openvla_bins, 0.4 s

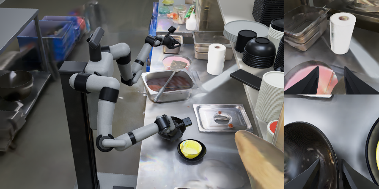R 196 215 1831, 42 31 85, 37 80 -47, 31. L 248 -350 2314, 87 8 49, 39 52 -76, 37. Base. Camera 1276, 0 -83 -56

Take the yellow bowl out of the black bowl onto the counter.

124 116 90 127 130 129 54 128 128 128 128 128 128 107 128 128 128
